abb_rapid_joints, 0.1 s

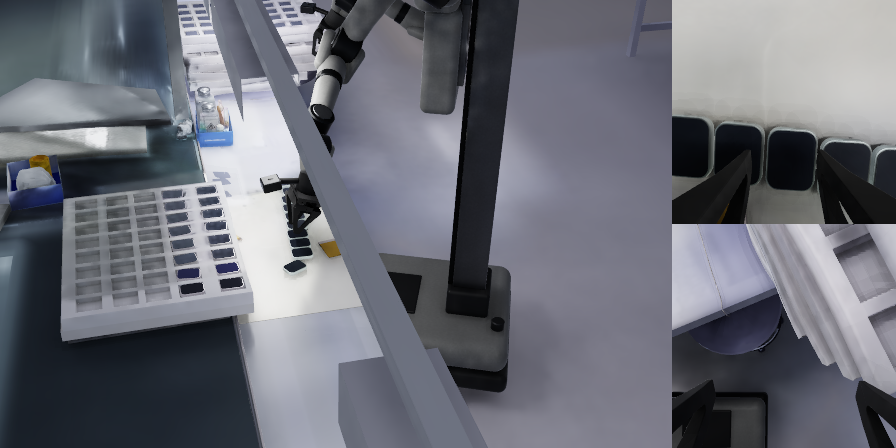R joints 18 29 26 -141 55 89 20, 433 -307 145, 50 -1 -86, 0 -100 2, 89. L joints -33 -14 105 -89 -99 19 -69, 300 557 42, 28 19 -94, 46 -89 -4, 41. Torso joints 642. Base. Camera -113 2150 1079, 17 -83 -53, -98 -20 0
T_ROB_R: MoveAbsJ [18.1,29.4,25.7,-140.9,54.7,89.3,19.6], vmax, fine, tool0;
T_ROB_R: g_MoveTo 89.0;
T_ROB_L: MoveAbsJ [-33.1,-14.4,104.9,-88.9,-98.7,18.8,-68.7], vmax, fine, tool0;
T_ROB_L: g_MoveTo 41.4;
Set_torso [642.3];
Set_base [0.0,0.0,0.0];

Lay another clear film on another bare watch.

T_ROB_L: MoveAbsJ [-35.6,-17.9,105.3,-91.9,-99.1,20.8,-67.9], vmax, fine, tool0;
T_ROB_L: g_MoveTo 49.5;
Set_base [-0.1,0.0,0.0];
